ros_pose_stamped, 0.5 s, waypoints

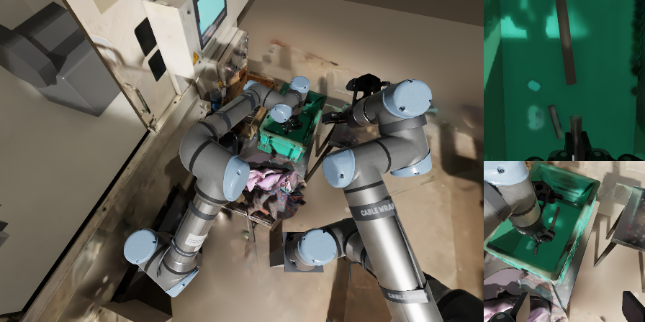R 374 -370 432, 49 -1 -87, -3 -100 0, 87. L 569 -274 104, 0 -3 -100, -41 -91 3, 11. Camera -83 -41 1017, 46 0 -89, 1 -100 0
right_pose: {position: {x: 0.3736, y: -0.3700, z: 0.4318}, orientation: {x: 0.968, y: -0.013, z: 0.252, w: 0.002}}
right_gripper: {position: 0.0874}
left_pose: {position: {x: 0.5689, y: -0.2738, z: 0.1042}, orientation: {x: 0.978, y: -0.209, z: 0.001, w: 0.013}}
left_gripper: {position: 0.0109}

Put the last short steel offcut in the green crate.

right_gripper: {position: 0.0875}
left_pose: {position: {x: 0.5695, y: -0.2844, z: 0.0324}, orientation: {x: 0.978, y: -0.209, z: 0.000, w: 0.000}}
left_gripper: {position: 0.0000}
